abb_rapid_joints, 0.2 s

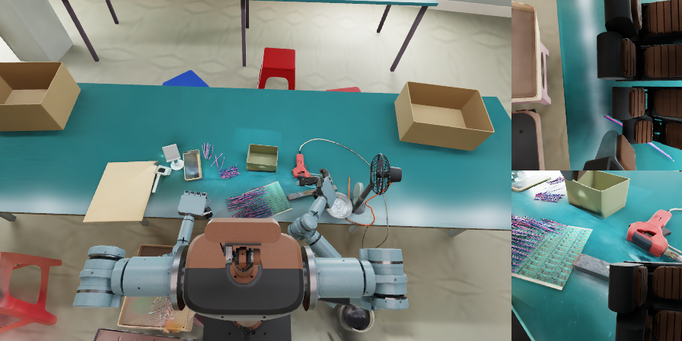R joints 107 -102 46 87 -61 -86 -66, 468 -273 122, 31 75 -58, -46 65 61, 144, tips -79 -43 124, -125 -203 92, -100 -217 86, -14 -82 62, 5 -92 53. L joints -93 -69 -30 93 -101 53 -93, 392 213 15, -4 4 -100, 96 28 -2, 0, tips -72 87 95, -66 99 98, -38 89 79, -12 82 62, 8 92 54. Camera -156 -18 1219, 53 -1 -85, 0 -100 2
T_ROB_R: MoveAbsJ [107.3,-102.1,46.5,86.8,-61.2,-86.5,-65.7], vmax, fine, tool0;
T_ROB_R: g_MoveTo 144.3;
T_ROB_R: Set_thumb [-78.9,-42.7,123.7];
T_ROB_R: Set_index [-124.8,-203.0,92.5];
T_ROB_R: Set_middle [-100.4,-216.8,86.1];
T_ROB_R: Set_ring [-14.1,-81.5,61.8];
T_ROB_R: Set_little [5.5,-91.8,52.8];
T_ROB_L: MoveAbsJ [-92.8,-69.3,-30.4,93.3,-101.4,53.1,-92.7], vmax, fine, tool0;
T_ROB_L: g_MoveTo 0.0;
T_ROB_L: Set_thumb [-71.7,87.3,94.9];
T_ROB_L: Set_index [-65.9,98.5,97.9];
T_ROB_L: Set_middle [-37.8,89.1,78.5];
T_ROB_L: Set_ring [-12.0,82.4,61.8];
T_ROB_L: Set_little [8.3,92.1,53.7];

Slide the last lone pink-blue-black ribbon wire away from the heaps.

T_ROB_R: MoveAbsJ [108.1,-102.1,46.7,86.7,-61.0,-86.7,-66.2], vmax, fine, tool0;
T_ROB_R: g_MoveTo 144.7;
T_ROB_R: Set_thumb [-78.7,-42.7,123.7];
T_ROB_R: Set_index [-124.9,-203.1,92.4];
T_ROB_R: Set_middle [-100.5,-217.0,85.9];
T_ROB_R: Set_ring [-14.1,-81.5,61.7];
T_ROB_R: Set_little [5.5,-91.8,52.7];
T_ROB_L: MoveAbsJ [-93.4,-70.3,-30.6,91.8,-100.4,53.0,-93.8], vmax, fine, tool0;
T_ROB_L: Set_thumb [-71.7,86.9,95.3];
T_ROB_L: Set_index [-65.9,98.6,98.0];
T_ROB_L: Set_ring [-12.0,82.5,62.0];
